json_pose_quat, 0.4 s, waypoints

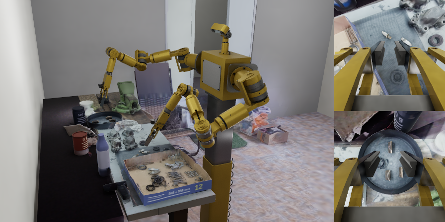R 667 -471 156, 31 0 -95, 1 -100 0, 43. L 501 146 99, 47 -21 -86, -40 -92 1, 21. Camera 936 1678 869, -32 -88 -34, -94 34 0
{"right": {"position": [0.667, -0.471, 0.156], "rotation": [0.001, 0.987, 0.004, 0.158], "gripper": 0.043}, "left": {"position": [0.501, 0.146, 0.099], "rotation": [0.058, 0.944, -0.193, 0.261], "gripper": 0.021}}

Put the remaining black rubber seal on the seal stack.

{"right": {"gripper": 0.044}, "left": {"position": [0.537, 0.289, 0.083], "rotation": [0.046, 0.950, -0.167, 0.261], "gripper": 0.023}}
